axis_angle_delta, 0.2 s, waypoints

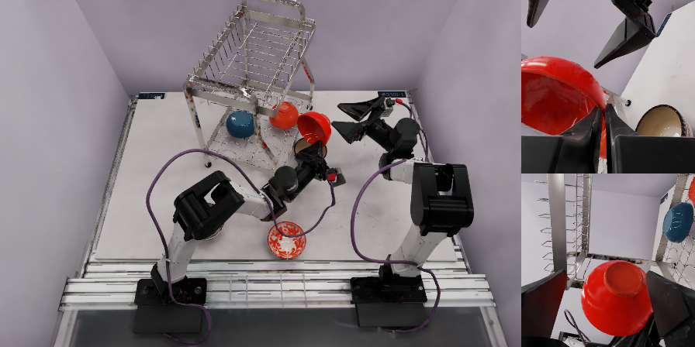R 443 -187 254, 72 69 9, 12 1 -99, 85. L 378 -130 194, 71 -69 16, -29 -48 -83, 5. Camera -177 25 969, 51 2 -86, 0 -100 -3

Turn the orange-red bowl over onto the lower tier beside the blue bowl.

right position: -0.3 -0.6 -0.4; rotation: 0.44 0.89 0.13 2.2; gripper: 8.5
left position: 0.8 0.4 2.7; rotation: -0.91 -0.38 0.17 7.0; gripper: 0.0
